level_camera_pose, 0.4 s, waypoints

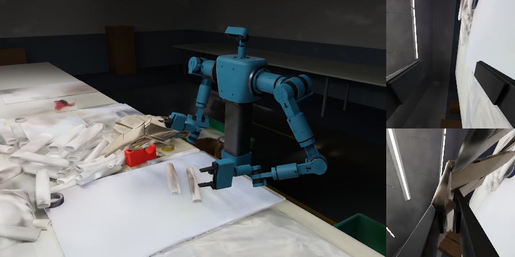R -182 615 1779, -70 -35 -63, -41 91 -5, 9. L 41 755 1402, -91 -4 -42, -7 100 6, 72. Camera 951, 0 34 94, 100 0 0
R454654695430465437459591495009 L510689600409496458493600506072

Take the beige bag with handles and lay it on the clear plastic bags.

R454654695430465438459591495000 L507687605409497459493600506072
